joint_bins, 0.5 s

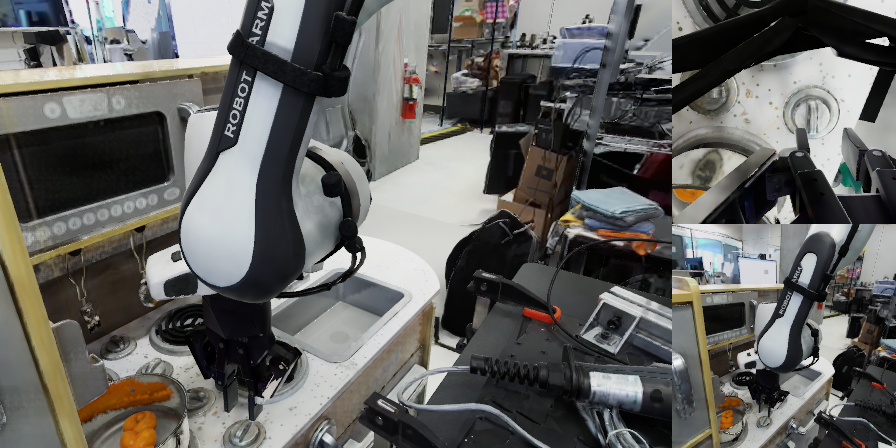R joints 10 48 3 -118 3 166 -96, 540 138 60, 0 5 -100, -96 -28 -1, 31. Camera 202 393 471, 56 -72 -40, -79 -62 0

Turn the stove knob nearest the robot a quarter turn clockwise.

128 137 128 133 127 131 127 89
